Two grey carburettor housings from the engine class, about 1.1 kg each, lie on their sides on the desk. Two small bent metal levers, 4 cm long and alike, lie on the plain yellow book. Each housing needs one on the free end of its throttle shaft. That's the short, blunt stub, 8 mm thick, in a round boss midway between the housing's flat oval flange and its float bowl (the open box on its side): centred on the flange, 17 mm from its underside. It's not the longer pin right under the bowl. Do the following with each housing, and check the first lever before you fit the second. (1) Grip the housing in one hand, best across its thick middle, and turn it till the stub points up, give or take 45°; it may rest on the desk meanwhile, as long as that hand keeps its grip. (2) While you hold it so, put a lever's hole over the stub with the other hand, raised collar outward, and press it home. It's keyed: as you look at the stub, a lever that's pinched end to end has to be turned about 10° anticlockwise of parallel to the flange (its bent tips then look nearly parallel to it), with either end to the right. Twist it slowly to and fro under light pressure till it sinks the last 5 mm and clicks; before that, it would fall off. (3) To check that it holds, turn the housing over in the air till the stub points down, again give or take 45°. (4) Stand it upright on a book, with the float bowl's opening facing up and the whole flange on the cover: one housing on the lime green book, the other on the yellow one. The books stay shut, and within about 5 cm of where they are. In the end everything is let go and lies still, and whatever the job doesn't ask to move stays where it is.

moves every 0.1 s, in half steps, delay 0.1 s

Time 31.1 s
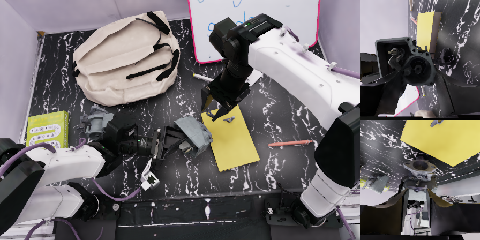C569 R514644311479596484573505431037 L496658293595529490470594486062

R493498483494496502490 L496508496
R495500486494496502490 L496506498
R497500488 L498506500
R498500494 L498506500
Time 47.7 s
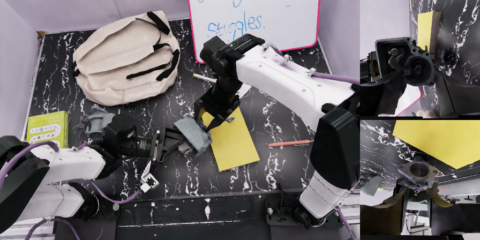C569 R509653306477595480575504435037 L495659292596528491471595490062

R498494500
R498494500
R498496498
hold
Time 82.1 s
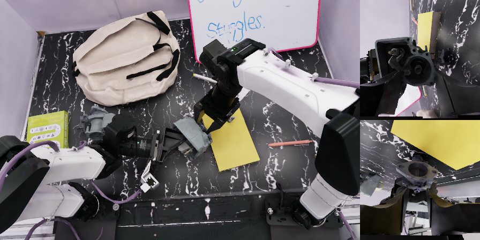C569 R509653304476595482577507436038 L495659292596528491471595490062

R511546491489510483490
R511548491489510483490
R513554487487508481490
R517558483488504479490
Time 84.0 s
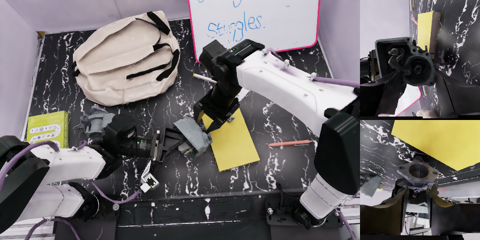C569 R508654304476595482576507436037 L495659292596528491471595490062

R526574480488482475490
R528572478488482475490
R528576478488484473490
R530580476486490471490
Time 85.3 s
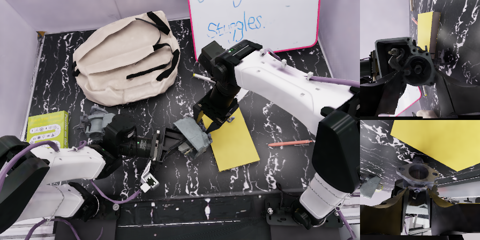C569 R508655304477595481576506436037 L495659292596528491471595490062

R541602467483492463490
R541602467483492463490
R541602467483492463490
R541602467483492463490
R541602465483492463490
R541602465483492463490
R541602465483492463490
R532578472486494471490
R523554482490498479490
R513532489493500487490
R504512494494502494490
R504514494494500494514
R504514494494500494512
R504514494496500494512
R504514494494500496500
R504514494494500496500
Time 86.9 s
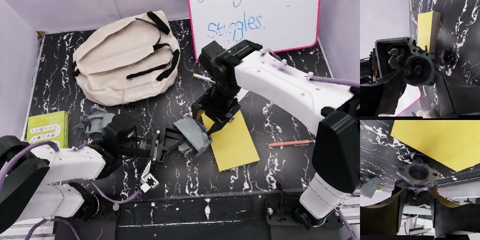C569 R508655304477596482576506435048 L495659292596528491471595490062

R504512494494500496500
R510486501
R517460509496500498500
R528446524500490498500
R535438537508480503500
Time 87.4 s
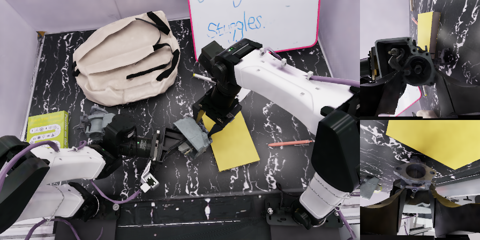C569 R509652304479596480576503435048 L495659292596528491471595490062

R549466540512466501500
R558498535512454497500
R554520526512444495505
R546528528514438495505
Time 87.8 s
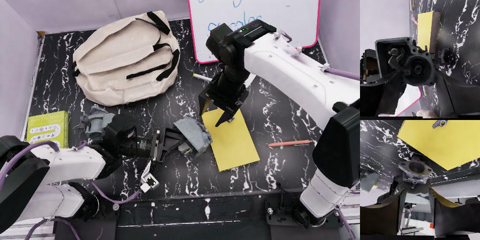C569 R515649309482597482585506448049 L495659292596528491471595490062

R538522529516442499500 L504470498507504492490
R532518531518448499500 L508440499515508485490
R528516530518454501500 L512410499524510480490
R524516532518456501500 L514382497528512474490
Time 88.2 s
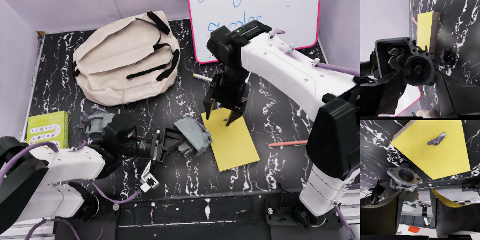C569 R520652310488598482595506470053 L495659292595529491470595488062

R522520532516458501500 L516354497535514467490
R516518529512470501500 L520358502537516465490
R514520529512470501500 L526330504545520457490
R510516527510480501500 L531330508550520454490
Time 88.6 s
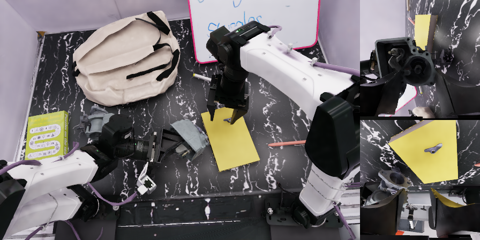C569 R522654311492598484599506486053 L493658290594533491466592482062

R506512525510484503500 L533332513552520452490
R504508522508490503500 L535334515556520450490
R502508520508494503500 L535334517558520450490
R503508518506496502500 L535334517558520450490
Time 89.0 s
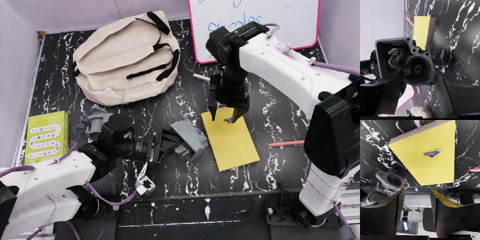C569 R523654312492599486599507491053 L492658289594534490465591480062

R503508518506496502500 L535334517558520450490
R503506516 L535336515560520450490
R503506512 L533346513558520450490
R503506508502496500500 L528360504552522454490
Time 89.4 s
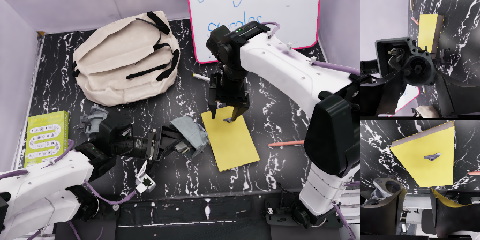C569 R523655314491599488599508493053 L494650292595529492470594486062

R506510506504488498500 L505366490541516457490
R508512507506478498500 L481368483531506460490
R512518507506472496500 L461362479523498462490
R510516503504476496500 L465386479519498467490
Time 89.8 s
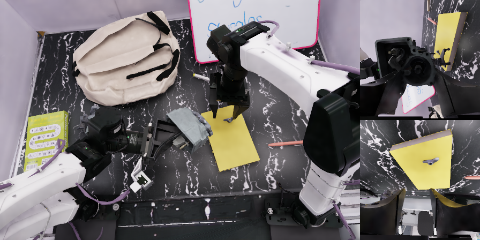C569 R524657315492599490600508500053 L492634292598517494483598496062

R512520503506470496500 L457436485502488476490
R512522505508466497500 L452486496483478485490
R512524505508462497500 L448508520469464490490
R508522507508462497500 L447504540467452489490
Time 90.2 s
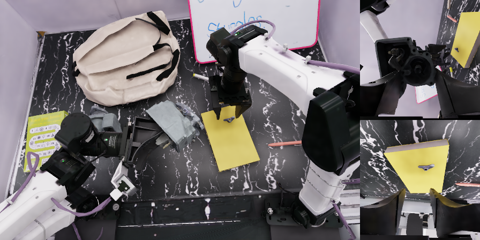C569 R527660316496600492599506514053 L485625289600508499492599492062

R506518506508466497500 L458486557469446488490
R506518504508468497500 L463474569473442488490
R504518502506470496500 L468470578471442488490
R502518502506470496500 L471460584469440488490
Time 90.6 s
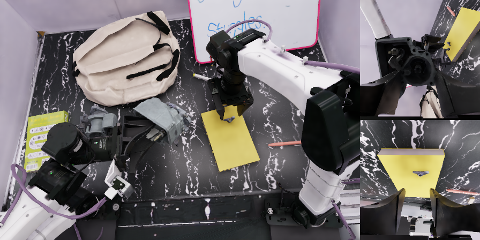C569 R529663318498600495596503528053 L480627292598510517496595470062

R500516504508470497500 L477442587471440486490
R500516502506470496500 L481420585477442484490
R496512500504476498500 L488410581481446483490
R494506498504484498500 L490410575485452483490
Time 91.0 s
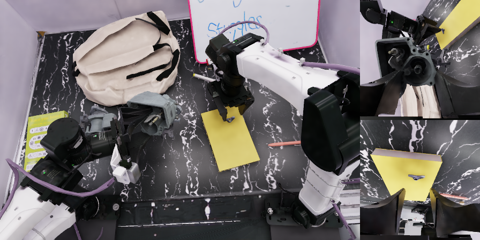C569 R530665319500600497592501540053 L477627299591521535502584445062

R492504495502490500500 L493420568495460484490
R492502493500494500500 L493428564495462484490
R490500493 L497430560497466482490
R490498493 L500426558497466482490
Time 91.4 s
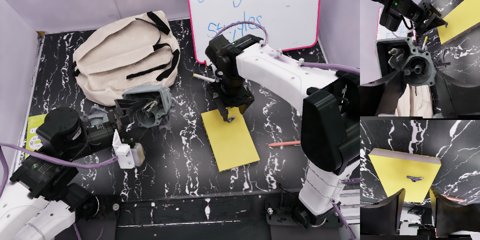C569 R530666319500600498590501543053 L475627303585530543509573432062

R490498493 L504420554508472481490
R492498495 L504414558510472479490
R496498498 L505412561506470478490
L507414563504468478490
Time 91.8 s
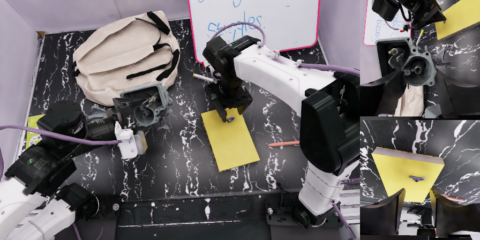C569 R529666319500600498590501544053 L473627304581537546515563424062

L507416561510474479490
L510422555520478479490
L510426549526484480490
L512428547527486482490
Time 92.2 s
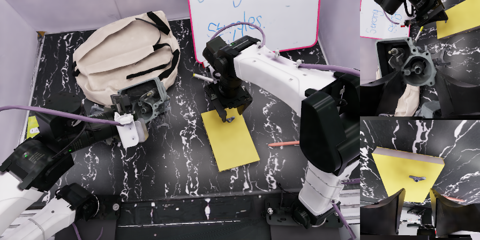C569 R529666319500600498590501544053 L473625306578540548520557420062

L512426549529486482490
L514424551532488480490
L514422549534488481490
L517418545534492481490
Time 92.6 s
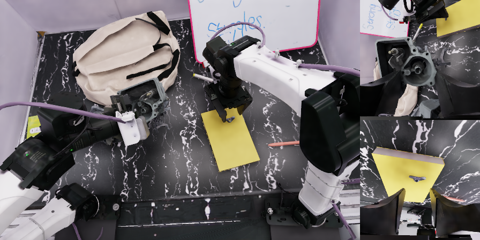C569 R529666319500600498590501544053 L472627307576542550522555419062

L517414541536494479490
L519412538536498479490
L517418533536500481490
L516426527531500482490
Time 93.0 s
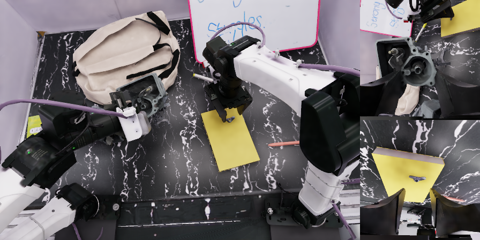C569 R529666319500600498590501544053 L472624309575539553525558422062

L514438523527500484490
L513448519523500488490
L511452517521500488490
L508452523507492485490
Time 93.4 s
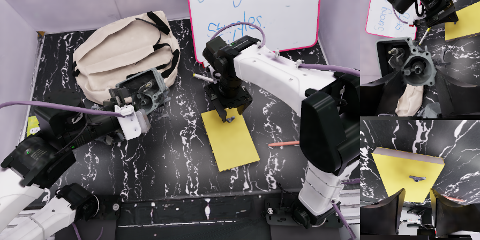C569 R529666319500600498590501544053 L473622310576536554526560424062

L504450530491484481490
L499448534478476478490
L493450534470472478490
L488460527464470475490
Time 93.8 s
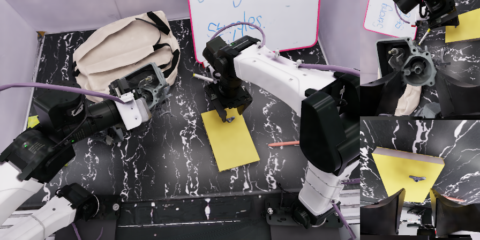C569 R529666319500600498590501544053 L474617312574538556534550421062

L482474525458468475490
L476484522454468474490
L477490518452468474490
L475486514452470470490
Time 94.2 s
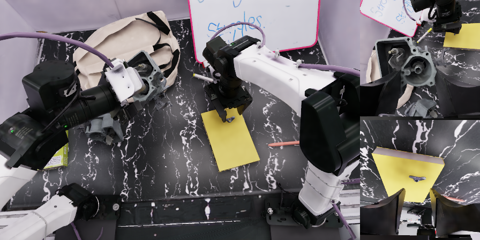C569 R529666319500600498590501544053 L471614316569543558550530419062

L477484510452472466490
L477478506455474460490
L480478502455476458490
L480478496457480455490
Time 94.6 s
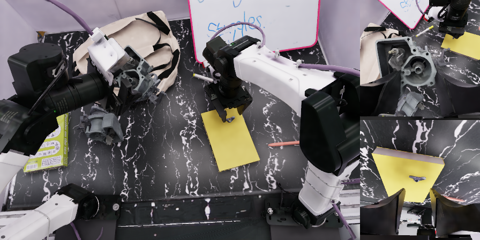C569 R529666319500600498590501544053 L466611319564547561566507425062

L481480492457482453490
L477482488460484451490
L477482484462486451490
L475482480464488449490
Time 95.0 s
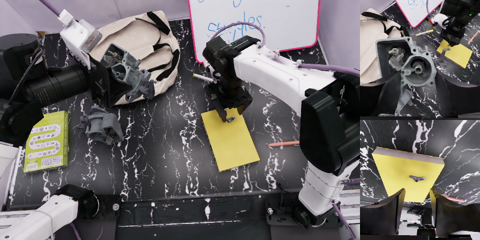C569 R529666319500600498590501544053 L459608320563545564575485436062

L474480476466490447490
L472478472468492443490
L471476466472494442490
L469478460475496440490
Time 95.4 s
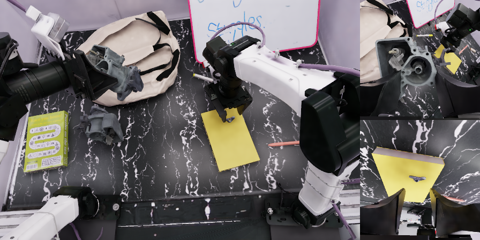C569 R529666319500600498590501544053 L449606322561541568579465450062

L470482452477498438490
L470494446479500436490
L470506444479502434490
L468518445479502432490
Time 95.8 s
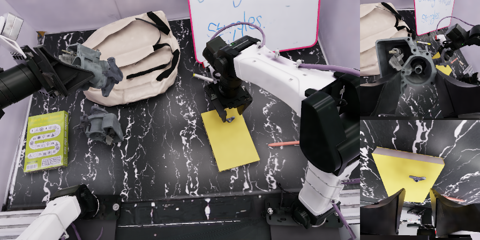C569 R529666319500600498590501544053 L437602320557531576577449462062

L466524447479502430490
L470524448481504432490
L478524446483508433490
L492520447485512437490
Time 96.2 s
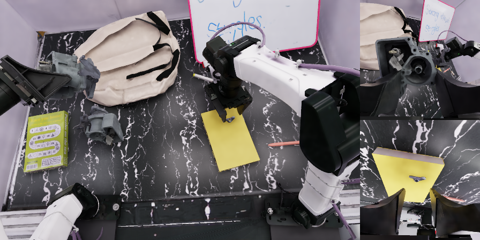C569 R529665319500600498590501544053 L423604318550522584572436474062

L504520446487516437490
L512526451485516439490
L516532453483516438490
L517538457481514438490
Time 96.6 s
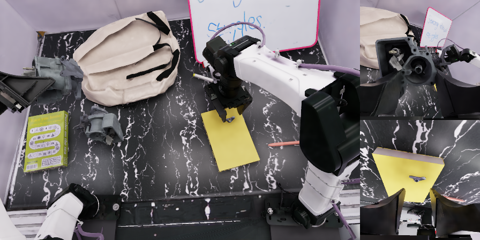C569 R529665319500600498590501544053 L416604317546516587569431476062

L519540459481514440490
L521542461479514440490
L523540464479514440490
L527540464479514440490
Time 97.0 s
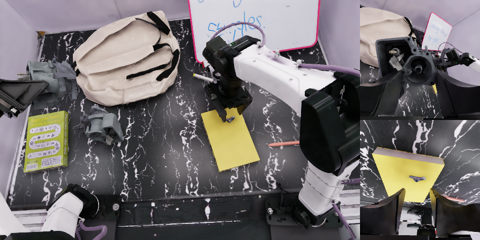C569 R529665319500600498590501544053 L412606316542515590567429480062

L529542466479516440490
L531542466479516440490
L533542466481516440490
L535542467481516440490
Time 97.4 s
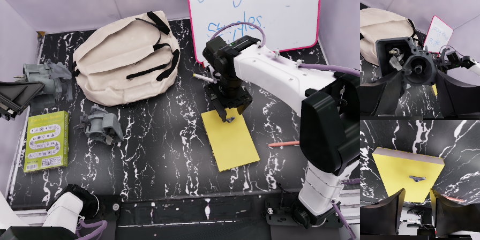C569 R529665319500600498590501544053 L409608316539515591567427484062

L535544467481516438490
L539538467481516440490
L541536467482518440490
L545532467482520442490
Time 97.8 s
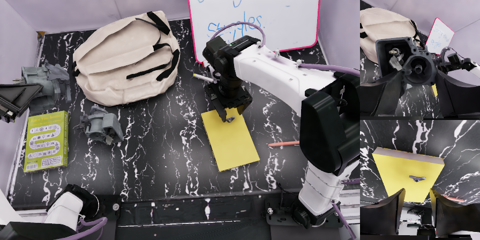C569 R529665319500600498590501544053 L407609315537515592566426486062

L547532467482520442490
L549532468482522442490
L549530468484522443490
L551528468484520445490
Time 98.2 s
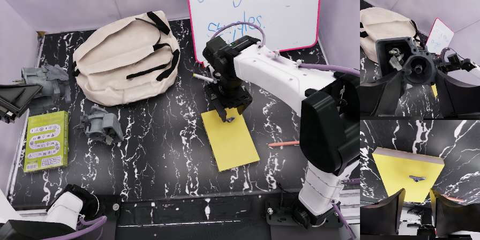C569 R529665319500600498590501544053 L407611315537515592563423487062

L550518470488520451490
L546500475493520461490
L540486479498520472490
L534484481502518480490
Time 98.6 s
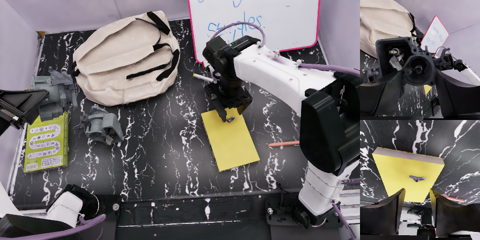C569 R529665319500600498590501544053 L409615313541516590551414492062

L527486484503516484490
L521486490505512490490
L515486493506510494490
L510488495504508496490
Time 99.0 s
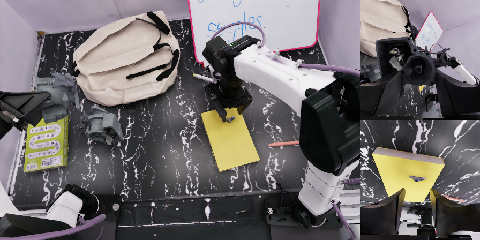C569 R529665319500600498590501544053 L412614312545513588545411491062

L508490495504506498490
L508492497504506500490
L506490496506506500490
L506490496506506500490
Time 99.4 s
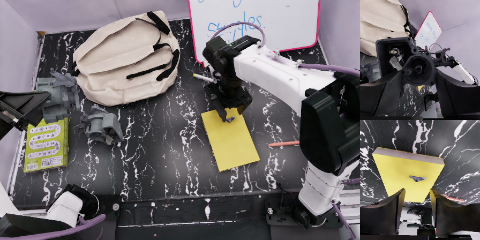C569 R529665319500600498590501544053 L412615312546513588544411491062

L492494501499496512490
L475498506492486525490
L459502509485476537490
L441512512478466546490
L429526511474460552490
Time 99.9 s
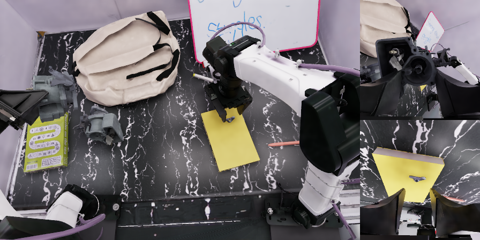C569 R529665319500600498590501544053 L410611312541518589553416493062

L421534508470458554490
L416534502469460560490
L412528499471462564490
L408524497473468568490
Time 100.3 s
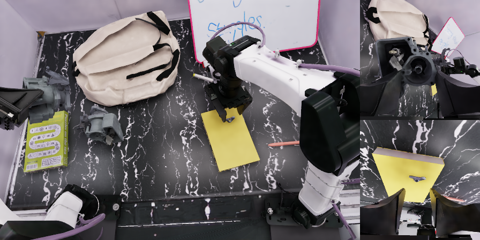C569 R529665319500600498590501544053 L403615312524535591568427510062

L404522495474470572490
R500518498 L398520490474476576490
R498536498502498500500 L395518488474478580490
R498544498 L391518486473484584490
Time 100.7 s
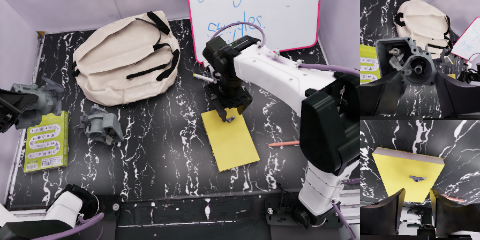C569 R529666319500600499590501544053 L395619310508549587580445524062

R500550496 L387520483473486586490
R498544498 L385526479471492588490
R498542498 L382530475469494590490
R498540498 L378540469467496588490
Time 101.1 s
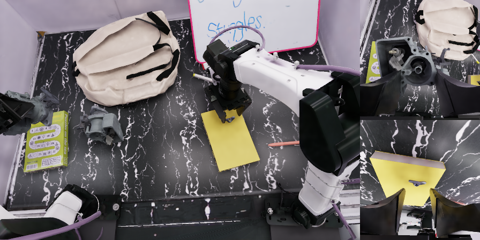C569 R529669319499600500590501544053 L387625307496559581591469527062

R500540494 L376550464463498587490
R503538492496498496500 L390544471470496574490
R503534490494498496500 L388554469471494570490
R503532490494498496500 L384556471473494570490
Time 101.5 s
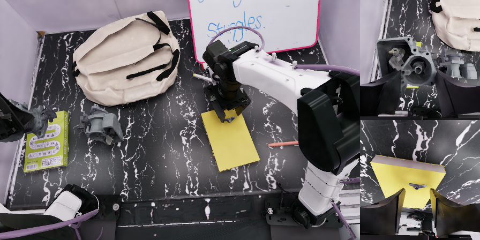C569 R529670320498600501590501544053 L382634304491568573596487524062

R503530490496498496500 L391536478479494567490
R503528490 L401528482483490561490
R503524492 L411518489490490555490
R502516494 L416514492492490552490
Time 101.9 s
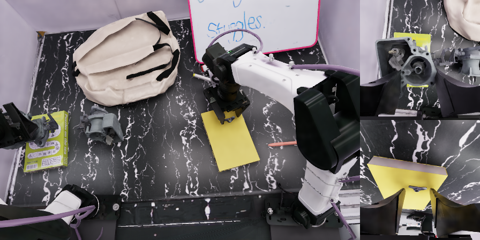C569 R529673319499600499589501545053 L379643302488571569598496522062

R502506500 L420516492492488550490
R502506500 L423512490492488548490
R502506500 L421510490492486546490
R502506500 L423506490491486545490
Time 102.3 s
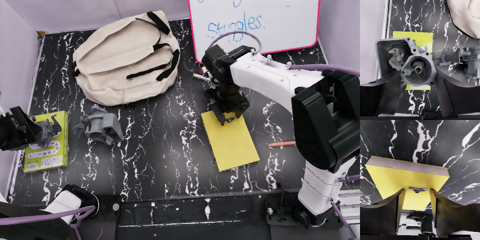C569 R529673319500600499589501545053 L379647302488571569598496521062

R502506500 L423506488491486543490
R502506500500500500460 L431510487491488539490
R502506500500500500460 L439512485489488535490
R498506500498500502460 L443512486489488533490
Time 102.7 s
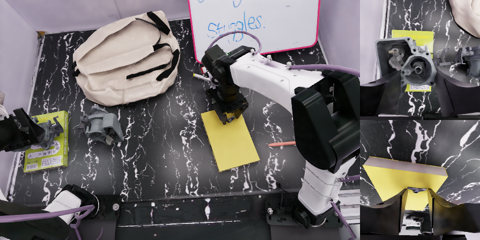C569 R529673319501600500589499545037 L379650301488572569598496521062

R498506498498500502464 L443506488489490533490
R498506498498500502464 L445506488491490533490
R498506498498500502464 L447506488492490531490
R498506498 L451510488490490529490
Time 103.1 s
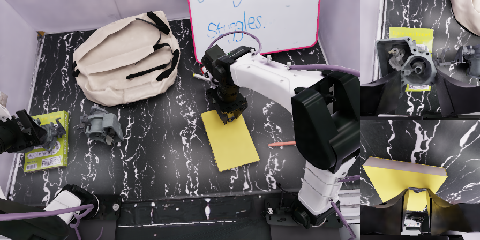C569 R529673319501600500589499545037 L380652301489573568598494521062

R498506498 L453510488490492527490
R498506498 L455510489490492525490
R498506498 L455508489492492527490
R498506498 L455506489492492527490
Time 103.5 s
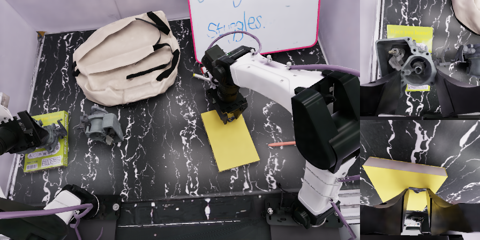C569 R529673319501600500589499545037 L380653301490573567597493521062

R498506498 L455504489492492527490
R498506498 L453502490494492530490
R498506498 L453500490494492530490
R498506498 L453500490494492530490
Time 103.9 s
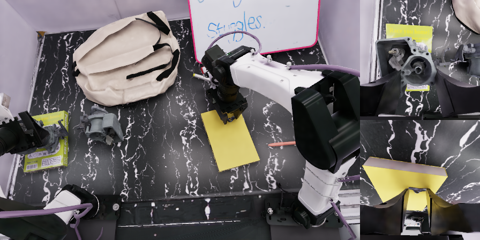C569 R529673319501600500589499545037 L381654300491574567597493521062

R498506498 L453498490494492530490
R498506498 L453496490494492528490
R498506498 L455496489492490525490
R498506498 L461496489492490521490
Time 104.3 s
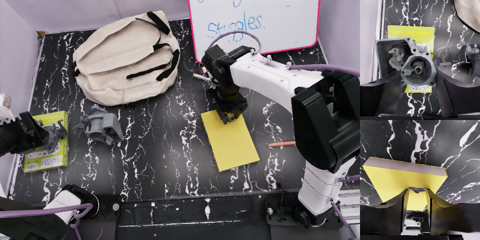C569 R529673319501600500589499545037 L379654301488573567598497521062

R498506498 L467496489493490517490
R498506498 L475494492495492514490
R498506498 L483494493495494510490
R498506498 L490496495498496506490
